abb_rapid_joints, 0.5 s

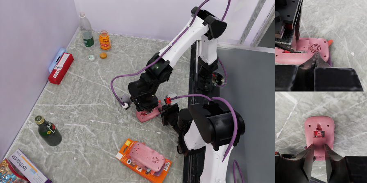R joints 47 110 76 -40 2 7, 260 -26 50, 22 18 -96, 64 -77 0, 24. L joints -66 115 21 80 -15 -4, 203 -43 39, 63 -75 -21, -76 -65 2, 0. Camera 216 461 850, 10 -58 -81, -98 -19 1
T_ROB_R: MoveAbsJ [46.9,110.1,76.4,-40.2,1.6,7.3], vmax, fine, tool0;
T_ROB_R: g_MoveTo 23.6;
T_ROB_L: MoveAbsJ [-65.6,114.6,21.4,79.9,-15.4,-4.5], vmax, fine, tool0;
T_ROB_L: g_MoveTo 0.0;

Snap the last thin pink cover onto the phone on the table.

T_ROB_R: MoveAbsJ [47.4,109.6,76.7,-39.4,2.0,6.9], vmax, fine, tool0;
T_ROB_R: g_MoveTo 18.8;
T_ROB_L: MoveAbsJ [-65.6,114.4,21.5,78.3,-15.4,-4.1], vmax, fine, tool0;
